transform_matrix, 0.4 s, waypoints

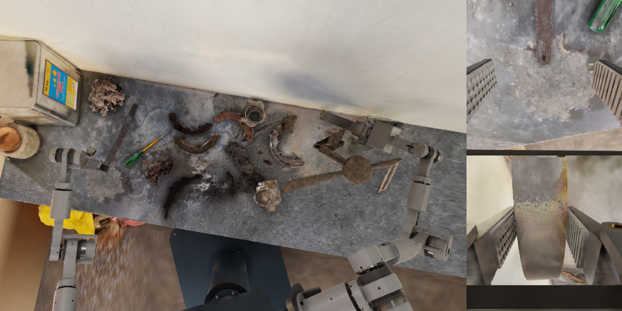R 433 -670 96, 45 19 -87, -77 57 -27, 39. L 571 382 112, 1 0 -100, -65 -76 -1, 78. Camera 318 -123 1488, 10 -2 -99, -26 -97 -1
right matrix: -0.450 -0.773 0.447 0.433 -0.796 0.574 0.192 -0.670 -0.405 -0.269 -0.874 0.096; gripper: 0.039
left matrix: 0.759 -0.651 0.008 0.571 -0.651 -0.759 0.003 0.382 0.004 -0.008 -1.000 0.112; gripper: 0.078

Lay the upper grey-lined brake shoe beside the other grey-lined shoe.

right matrix: -0.203 -0.824 0.529 0.460 -0.875 0.395 0.281 -0.622 -0.440 -0.405 -0.801 0.206; gripper: 0.000
left matrix: 0.759 -0.651 0.008 0.571 -0.651 -0.759 0.004 0.382 0.003 -0.008 -1.000 0.112; gripper: 0.080
